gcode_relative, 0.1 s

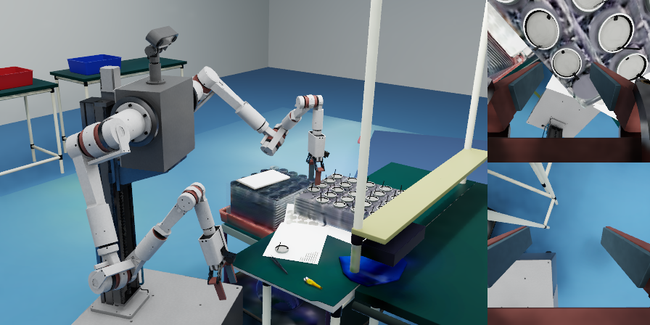R 454 -399 28, 28 1 -96, -2 -100 -2, 78. L 569 300 120, 0 -1 -100, 53 -85 1, 58. Base. Camera 897 -1636 902, -29 89 -34, 95 31 0

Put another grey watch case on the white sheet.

T2 G91 G1 X-0.2 Y0.1 Z-7.1 A0.0 B0.0 C0.0 S58.3
